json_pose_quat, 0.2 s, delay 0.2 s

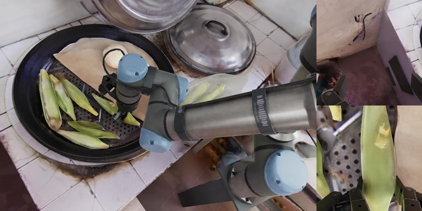R 382 -130 25, 2 2 -100, 56 -83 -1, 43. L 375 527 420, 48 -3 -87, -2 -100 2, 88. Camera 71 0 756, 38 -32 -87, -37 -91 18
{"right": {"position": [0.382, -0.130, 0.025], "rotation": [0.006, -0.957, -0.291, -0.010], "gripper": 0.043}, "left": {"position": [0.375, 0.527, 0.420], "rotation": [0.011, 0.968, -0.008, 0.251], "gripper": 0.088}}

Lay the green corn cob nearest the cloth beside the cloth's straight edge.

{"right": {"position": [0.382, -0.130, 0.020], "gripper": 0.003}}
